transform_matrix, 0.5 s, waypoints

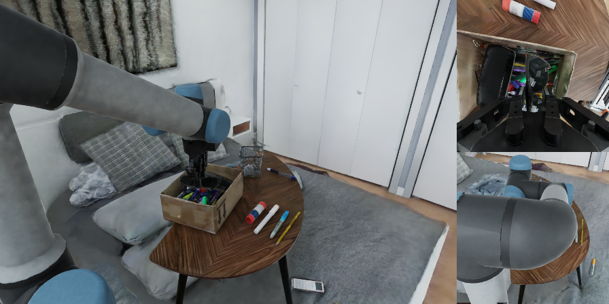R 460 151 143, -1 0 -100, -93 -36 1, 29. Camera -48 -365 599, 71 55 -45, 59 -81 -6
matrix: 0.362 -0.932 -0.006 0.460 -0.932 -0.362 -0.005 0.151 0.002 0.007 -1.000 0.143; gripper: 0.029

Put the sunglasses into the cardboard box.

matrix: 0.362 -0.932 -0.007 0.461 -0.932 -0.362 -0.005 0.151 0.002 0.008 -1.000 0.119; gripper: 0.000
